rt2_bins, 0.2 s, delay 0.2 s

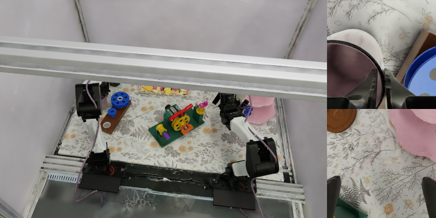R 347 -253 179, 89 -21 -40, -33 -90 -28, 86. L 401 389 88, 50 4 -87, 16 -99 5, 6. Camera -585 -59 1262, 62 8 -78, 13 -99 0

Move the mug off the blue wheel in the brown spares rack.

0 128 128 128 128 128 128 0 128 128 128 129 128 128 255
